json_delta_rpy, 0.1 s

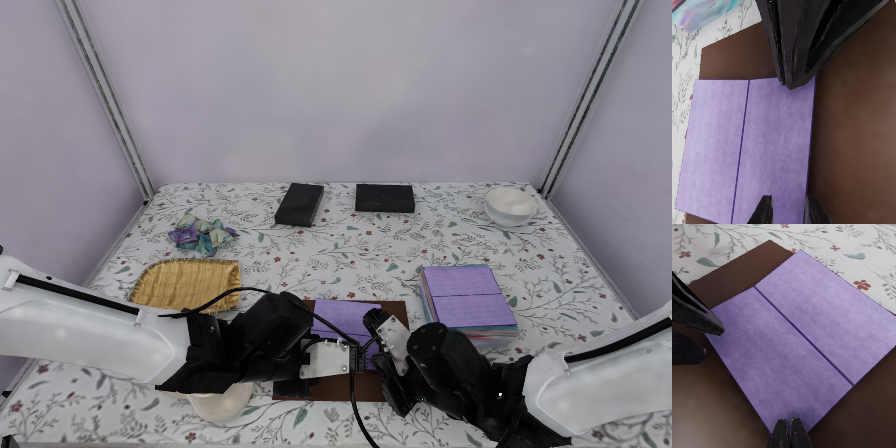R 220 -71 26, 57 58 -59, 72 -69 1, 0. L 220 16 33, 42 -55 -72, -87 -2 -49, 16. Camera -81 -20 578, 77 4 -64, 4 -100 -1

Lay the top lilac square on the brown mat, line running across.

{"right": {"position": {"x": -0.2, "y": -0.2, "z": -1.6}}, "left": {"position": {"x": -4.4, "y": 0.7, "z": 2.9}, "rotation": {"roll": 0.1, "pitch": 3.3, "yaw": 0.2}, "grip": 0.20}}
